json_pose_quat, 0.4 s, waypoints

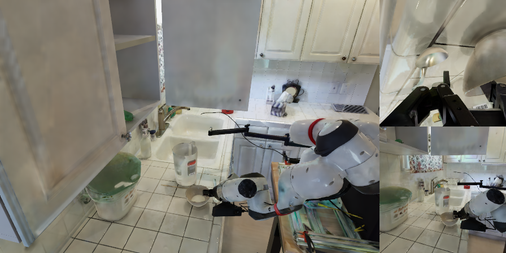R 450 43 49, 46 -57 -67, 87 42 24, 45. Camera 375 924 856, 17 -88 -44, -98 -19 0
{"arm": {"position": [0.450, 0.043, 0.049], "rotation": [0.387, 0.526, 0.749, -0.112], "gripper": 0.045}}

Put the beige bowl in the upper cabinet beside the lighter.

{"arm": {"position": [0.449, 0.043, 0.050], "rotation": [0.388, 0.526, 0.749, -0.111], "gripper": 0.004}}
